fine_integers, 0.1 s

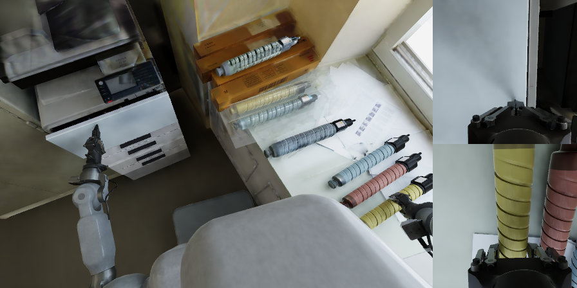R 20 -630 41, 19 -37 -91, 96 25 10, 47. L 600 374 41, 99 -10 -7, 7 -1 100, 0. Camera 113 3 839, 34 -9 -94, -26 -97 0
1977,-63049,4104,17032,21518,-2519,4694,59999,37376,4144,13091,11792,11003,0

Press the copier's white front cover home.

1829,-63223,3534,17005,21522,-2568,304,60113,37460,3563,13179,11912,10940,0
